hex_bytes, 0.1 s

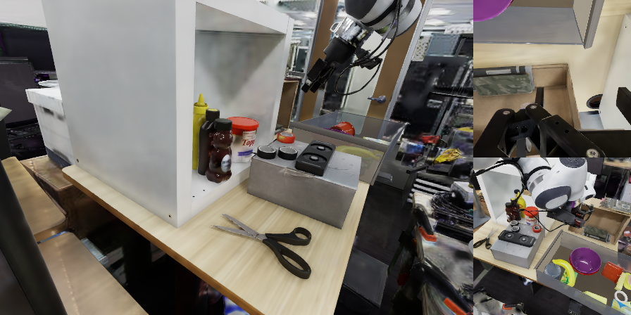R 249 81 789, -39 89 22, -60 -7 -79, 75. Camera 313, 4 40 91, 100 -10 0

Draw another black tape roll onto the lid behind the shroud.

72F7548347EB76E7A1240
